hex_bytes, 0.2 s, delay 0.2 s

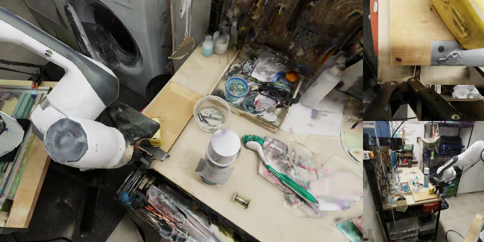R -124 640 217, 17 95 27, 84 0 -54, 70. Camera 651, 0 89 45, 100 0 0

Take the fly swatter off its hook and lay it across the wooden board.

7EC8016717B87B57663A0
